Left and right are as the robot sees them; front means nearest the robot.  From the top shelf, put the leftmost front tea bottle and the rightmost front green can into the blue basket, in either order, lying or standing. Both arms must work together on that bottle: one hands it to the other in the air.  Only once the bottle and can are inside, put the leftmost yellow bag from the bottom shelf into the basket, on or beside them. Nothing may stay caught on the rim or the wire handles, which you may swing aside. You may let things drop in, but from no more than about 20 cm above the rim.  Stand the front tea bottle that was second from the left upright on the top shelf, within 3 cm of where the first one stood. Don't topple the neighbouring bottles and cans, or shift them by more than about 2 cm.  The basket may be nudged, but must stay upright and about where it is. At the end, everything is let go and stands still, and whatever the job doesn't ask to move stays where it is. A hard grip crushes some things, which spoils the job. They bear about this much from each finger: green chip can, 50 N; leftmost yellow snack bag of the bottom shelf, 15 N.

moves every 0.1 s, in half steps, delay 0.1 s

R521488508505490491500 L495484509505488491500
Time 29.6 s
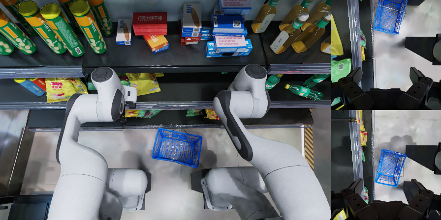C568 R574714335500600499501499400085e575628218 L450713332501600499502499400085e449629214

R542476516510480483500 L489466515510476483500
R561464524514472477500 L484452522516464476500
R571460525515468472500 L482444524517458472500
R577458526517466470500 L484442524519456470500
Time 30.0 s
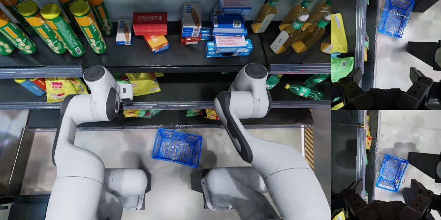C568 R578711338507600503510503401085e575629216 L449709335507600504512503401085e449630213

R577458524517464470500 L486442523519456468500
R577460524517464470500 L486444523519456468500
R577460524515464470500 L486446523519456468500
R577462522515464470500 L486446525519456468500
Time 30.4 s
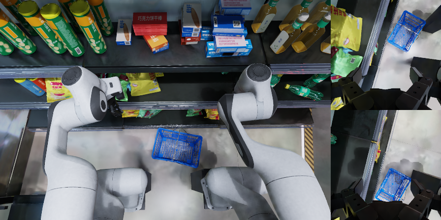C568 R588704342519597514527509404085e574630213 L445700338520597516534509406085e450632209

R577464522515464470500 L486444525519456468500
R574466521517464470500 L486444525519456470500
R574470519517464470500 L486442525519456470500
R572472517515464470500 L487442527519456470500
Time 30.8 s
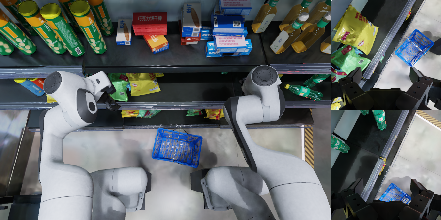C568 R599697347529592527545511411085e574632211 L443691343528591531554511417085e451634206

R572472515515464470500 L485442528519456470500
R570470517515464468500 L483442530521456470500
R568470517517464468500 L481442532521456470500
R566470520517464470500 L481442534523456472500
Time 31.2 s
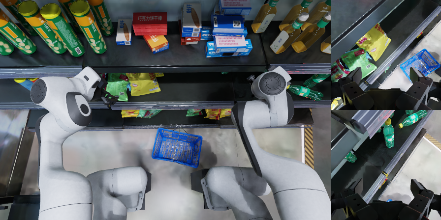C568 R609691351536584540561511421085e574634208 L440682348532583546572511431085e452636203

R564470520517464470500 L481444534523456472500
R560468522517464472500 L481446536523456474500
R557466524517464472500 L482448538524456476500
R551462529519464472500 L482450542526456479500
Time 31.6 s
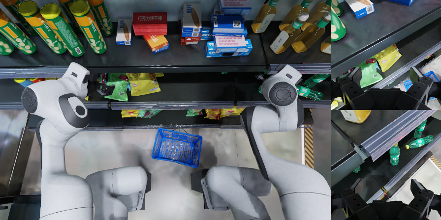C568 R619684356539574554575509434085e575635206 L436672354530572563586508450085e454637202

R548462533519464472500 L482450544526454481500
R544460542520464474500 L481450548528456483500
R541460548520466476500 L479450552528456483500
R534456559522466478500 L476450557529456487500
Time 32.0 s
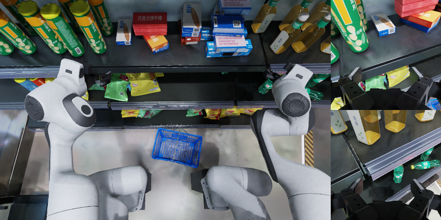C568 R626676361537562569586506449085e577635207 L433661362520559578595506470085e456637202

R529448569524466480500 L472450563529456487500
R522442578524464481500 L473452569529456489500
R518440585524464483500 L471452571527456489500
R515438589524464483500 L469448575527456491500
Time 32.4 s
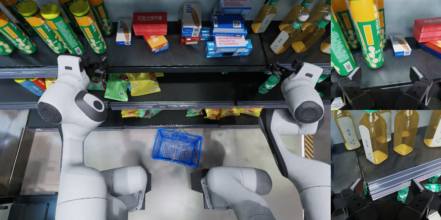C568 R630667368529548583593504465085e584633211 L429652370504544590600505493085e458634206

R515436591526466483500 L470442579529456491500
R511456569519476486500 L476460563519470492500
R507478546509486489500 L484480544511482493500
R503492526503494492500 L486494525503490494500
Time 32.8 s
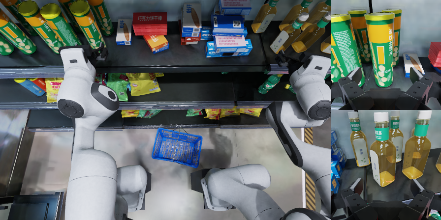C568 R632658378518536592598503479085e595631218 L426644379489532594599503511085e460630215

R501498514501496494500 L487498513501494494500
R501500508e509498509 L493498507502496496500
R501502508 L497500506
R501502508 L499502506
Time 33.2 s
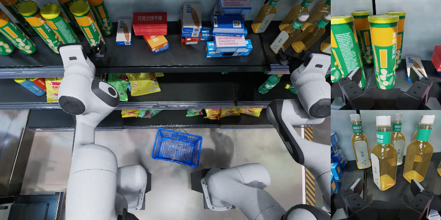C568 R632657380518534592598500481085e597631220 L425643381487531594599501514085e460628218

R501502506 L499502506
R500500504 L498502504
R500500502
hold
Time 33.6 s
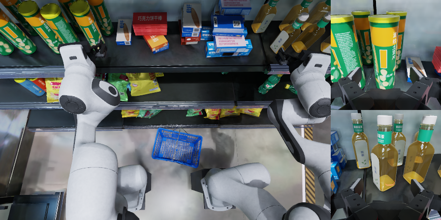C568 R632658381517534592598499482085e598631221 L425644381486531594599500514085e460628219

hold
hold
hold
R507500505500484500493 L498498516
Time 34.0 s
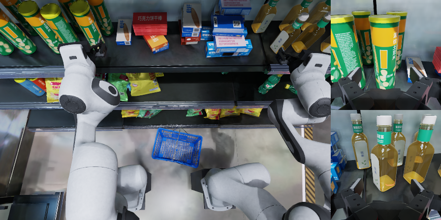C568 R632658381517534592598500482085e599631221 L425644381486531594599500514085e460628219

R515500511500470500493 L493498535
R521502514498456500495 L491498551
R521504510498448500500 L488500563
R513506513498444504500 L489500569
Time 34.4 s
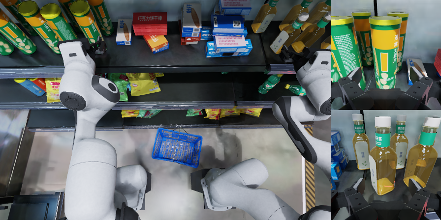C568 R636657384508534594600498492078e613639220 L424643385486531594599500515085e459626222

R506504518501440506500 L489498573
R489504535503452506500 L489496573
R477502553505464506500 L489494571
R472500541502476504500 L493496553
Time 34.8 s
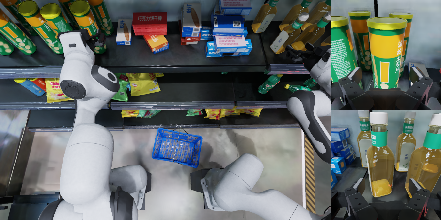C568 R640659389488535593599499513078e637660222 L422643394485531594599498516085e456623232

R470500541500484500500 L493496549
R476498539498488498500 L494494545
R481500536498492498500 L494494541
R489504527498494498500 L495494533
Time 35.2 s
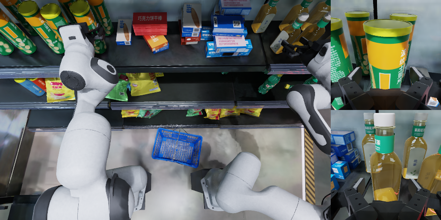C568 R636659396482533593598501519078e642664229 L421643401486531594599498516085e454622239

R490504525 L497496528501502506500
R492502523 L496496524501502506500
R492500523 L498496522501502506500
R490500523 L500496522501502506500
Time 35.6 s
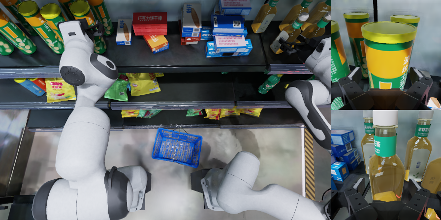C568 R635660400481534592598500520078e643663233 L420643404485531594599497516085e453621243

R490500521 L500496522501504506500
R490500521 L500496520499504506500
R492500521 L500496520499504506500
R493498515 L500496516499502506500
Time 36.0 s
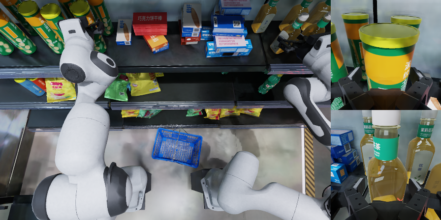C568 R634661403481534592598500521078e643662236 L420643407485531594599497516085e452621245

R495498511 L499496512499502506500
R494498505 L499498508499502506500
R496498502500498502460 L499498506499502506460
R496498500500498502460 L498498504499504506460
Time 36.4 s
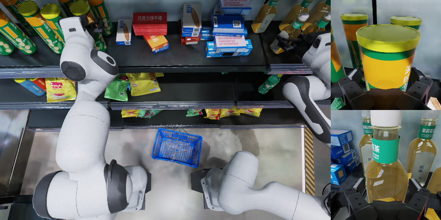C568 R634661405481534592598499521076e643661238 L420643408485531594599497516083e452621246

R494498501500498502460 L500498502499504506460
R494498501500498500460 L500498502499502506460
R496500498500498500463 L500498502498502504466
R498500498500498498464 L500498500500502502466
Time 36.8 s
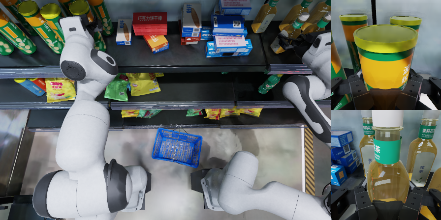C568 R634660405480534592598501521056e643661238 L420643408485531594599499516064e452621247

R498500498500498498464 L500498500500502500466
R498500498500498498464
hold
hold
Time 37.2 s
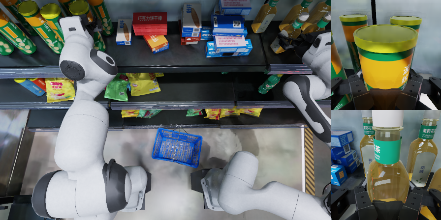C568 R634660405480534592598500521056e643661238 L419643408485531594599500516064e452621247

hold
hold
hold
hold
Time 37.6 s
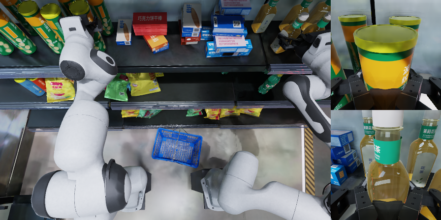C568 R634660405480534592598500522056e643661238 L420643409486531594599500515064e452621247

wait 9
R500490498 L499476492
R500482498 L501452486
R502474496 L506452455498504500490
R504468498 L511460427496508500490
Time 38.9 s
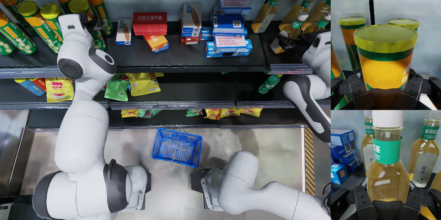C568 R633660405479536591597499522056e643661238 L420640408487531594599500514064e453621245

R506462497 L517478404494508499490
R507458487504508504490 L517496388492510501490
R508454477504512504490 L516510378492510503490
R505454467504518504490 L516518374490510503490
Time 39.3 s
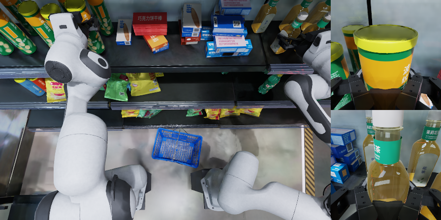C568 R633659404480537591597499522056e642660237 L422633399493532594600499508064e455623235

R502464458502522504490 L518522374490512503490
R497474450502526504490 L522522373490512503490
R495480450502528502490 L524522375490512503490
R495484448504528502490 L530532380490514505490
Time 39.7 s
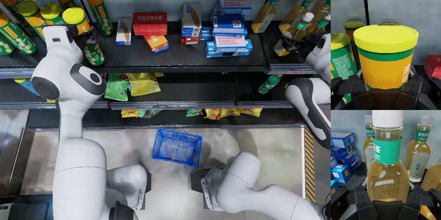C568 R633656397486538591599500515056e637655230 L424633384500536593600498501064e458627220

R495484450504528500490 L537540384489516507490
R497484450504528500490 L539548390487518507490
R497482452506528499490 L549560403485520510490
R497482452506528499490 L556568414485522510490
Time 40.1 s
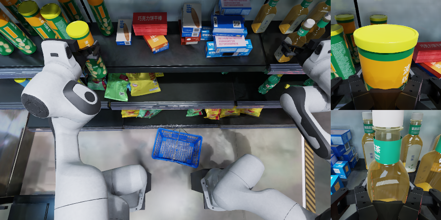C568 R633656389496540591600500504056e626648222 L430635370509540591600499491064e460635207

R497482452506526501490 L561574426485522510490
R497484452506526501490 L564580441485522512490
R497482452508524501490 L566584455485522512490
R495482454508524501490 L567588463485524512490
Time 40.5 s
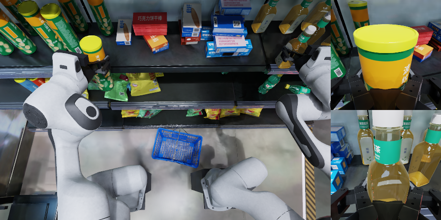C568 R632657381507543590600500492056e615642215 L440642361519547586597502478064e460641198

R496484456508524501490 L567590471485524514490
R494486458508524501490 L566590475485524514490
R494488460506522503490 L564588478485522514490
R492492463506522503490 L564588480485522514490
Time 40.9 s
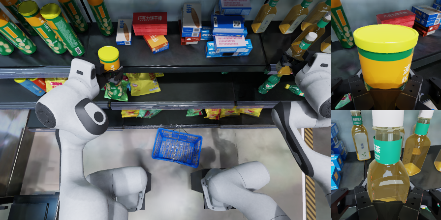C568 R632658373518544588598499480056e603639210 L451653358529553579593504463064e456643195

R492494465504522504490 L564588480485522514490
R495498466504522504490 L564588481485522514490
R495500468503522506490 L565588483483520516490
R495502468503522506490 L563588486483520516490
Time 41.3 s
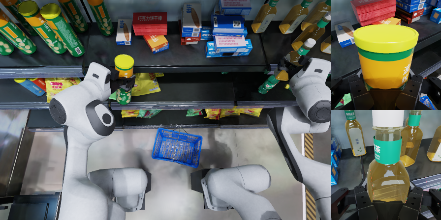C568 R630660368526547585596500471056e593638206 L462663355537559571587505450064e452643195

R495502470501520506490 L563588488483522516490
R493504471501520506490 L561590490483522516490
R493504473501520508490 L561590490483522516490
R491504473503520508490 L559590490485522514490
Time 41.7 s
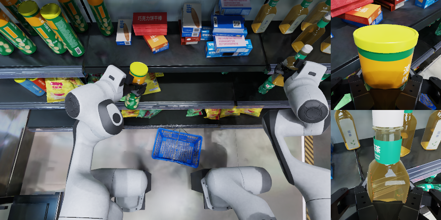C568 R629665364533551579592501461056e587637205 L473673353543566561579505439064e449641198

R491506475503520508490 L559592490485522514490
R492508477503520508490 L559592488485520514490e494472537
R492508479501520508490 L559592488487520511490e498470538
R492510483501518508490 L559592488487520511490
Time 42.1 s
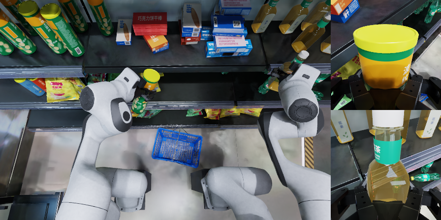C568 R628670361538556574588502453056e582637204 L484684352547573550570505428064e445637203

R490510485501518510490 L557594488489520509490
R491512489501518510490 L555594490489518509490
R489514489501518510490 L555594490491516507490
R489514491501518512490 L554596493493516507490
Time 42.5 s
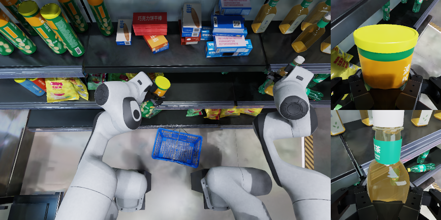C568 R627676358542561567584502446056e579637204 L494695349550577539560502420064e444632209

R491516491501520512490 L552596493495514507490
R491516493499520512490 L548600493497514506490
R491516495499520510490 L545600491497514508490
R492516497499518510490 L543602492497512508490
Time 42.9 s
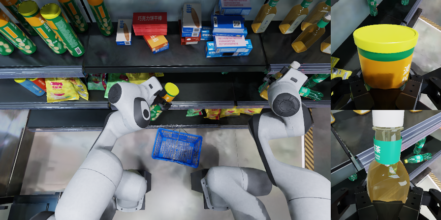C568 R625682356544567560579503439056e577636204 L503707347552579531550500414064e443628218

R492518499499518510490 L541602490497512506490
R494520501499520512490 L539602490499512506490
R494520501499520512490 L537604488499512506490
R494520503499520510490 L535604488499510506490
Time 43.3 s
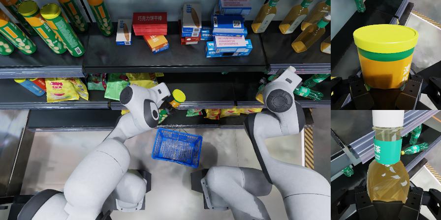C568 R623688354545572553574503432056e576635206 L512719345554581524542499409064e444624229

R494520503499520510490 L533606487501510506490
R496520502501520510490e502488520 L531604489501510506490
R496522502501520512490e504488520 L529604489500508504490
R494524503499520512490 L529604491500508504490
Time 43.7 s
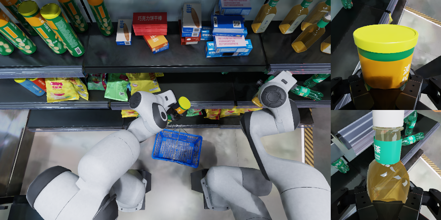C568 R622694352546576545567503426056e575633208 L519732341556581519534498406064e447621241

R490524505499518512490 L530602495502508504490
R489524507499518512490 L530604497503508506490
R487524509501518512490 L530604497503508506490
R489526509501518512490 L530604497501508506490
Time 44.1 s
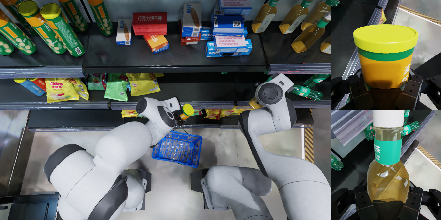C568 R622701350546581538561503421056e575632211 L525745338558580515527498404064e453621253

R489528509499518512490 L530606497501510506490
R491528509499520514490 L530608497501510508490
R491528509499520514490 L529608493501510508490
R491528511501520512490 L531608491501510508490
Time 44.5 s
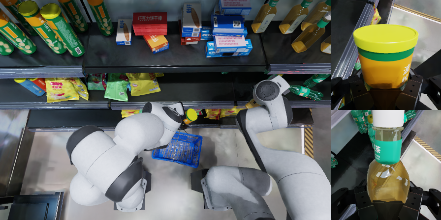C568 R621708348544585530554502416056e576630215 L531758336560579511521498402064e462623266

R491528513501520512490 L533608487501510506490
R491530513501518512490 L533608485501510506490
R491532511501518514490 L533608485499510506490
R493534511501520514490 L534608482498510504490
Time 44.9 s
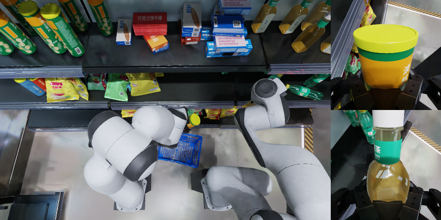C568 R620715347541588524547502412056e576628219 L537771334560579509514500401064e471628277

R495534511501520514490 L536608480498510504490
R497536512501520514490 L536608480498512502490
R499536512501520514490 L536608478496512502490
R499538512501520514490 L534608481496512502490
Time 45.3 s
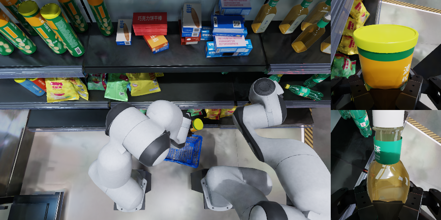C568 R618722345537591518540502408056e576626224 L544784331561579505507501400064e480636287

R500538516504520516490 L534608481496510504490
R500538518504520516490 L532608481498510504490
R500538520506520516490 L534608479498510502490
R500540524508520515490 L534608479498510502490
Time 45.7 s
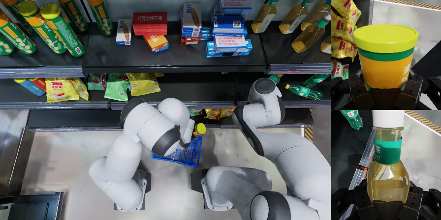C568 R618730343532594511532500405056e577624229 L550798328561579500500500400064e489646294

R501542526508520515490 L532608479498510502490
R501542526508520515490 L532608481498510502490
R503544526508520515490 L532608479498512502490
R505544526508520515490 L532608479498512502490
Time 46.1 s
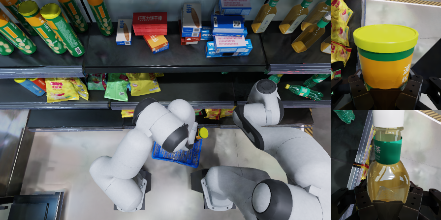C568 R618737342526596507524500403056e579622235 L556811325562579496493501400064e497657299

R505544526508520515490 L532606479498510502490
R507546527510520515490 L528610479498510504490
R507546527510520515490 L524612480499510506490
R509546527509520513490 L520612480497510506490
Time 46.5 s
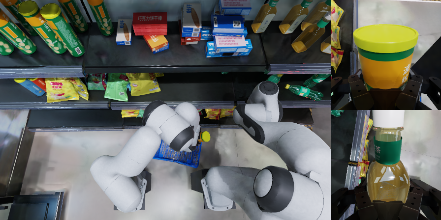C568 R617745341518598504516501401056e581621242 L562824323561579492486501401064e503669302

R509548525507520513490 L512614483497508508490
R509548525507520513490 L503618486499508512490
R511548525507520513490 L495618488499508514490
R513548525507518513490 L483620492500506518490
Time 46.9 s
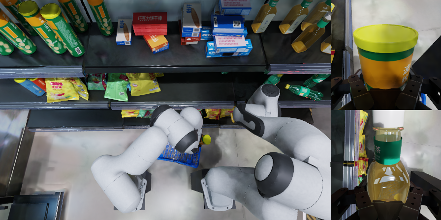C568 R617753341511599502506501400056e582621250 L566838321560580490481501402064e509682302

R517548524507516511490 L475620494500506522490
R519546526507516511490 L468618497500502524490
R521546526505516510490 L462616502501500526490
R523546526505516510490 L456614502501498526490
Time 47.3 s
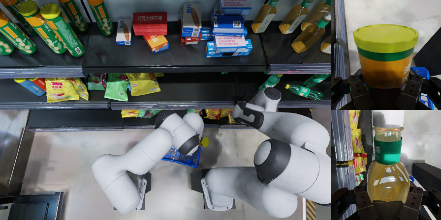C568 R616761340502600501498501400056e583621259 L564853321554583489477502403064e513695302

R525548528505516510490 L454612505501496528490
R529548527505516508490 L452612505501494528490
R531550527505518506490 L450612505501494530490
R533548527504516504490 L452606505501494528490
